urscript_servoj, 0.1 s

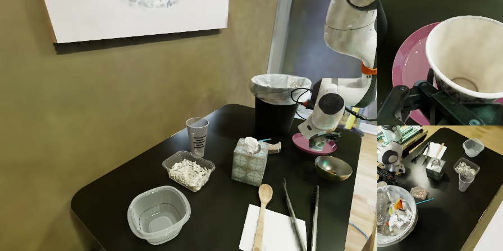R joints 2 38 -37 -133 -131 163 5, 347 -362 62, 11 -68 -73, -99 -16 1, 78. Camera 213 624 562, 62 -63 -46, -72 -69 -3
servoj([0.0288, 0.6713, -0.6467, -2.3274, -2.2892, 2.8374, 0.0935])
rq_move(30)

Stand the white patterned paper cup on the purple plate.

servoj([0.0227, 0.7018, -0.6463, -2.2820, -2.2825, 2.8126, 0.0913])
rq_move(29)
